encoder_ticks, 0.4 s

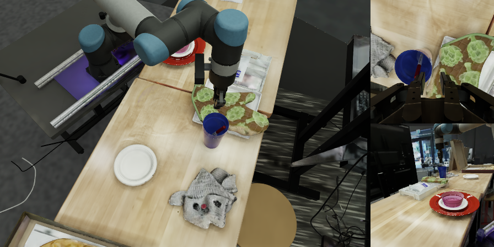R joints -187 -72 72 -93 -93 133, 646 44 216, 4 -6 -100, -64 76 -7, 26. Camera 858 -348 900, -30 34 -89, 75 67 0
-80,1229,2867,992,992,3558,26

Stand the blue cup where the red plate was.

-83,1239,2861,991,995,3560,26
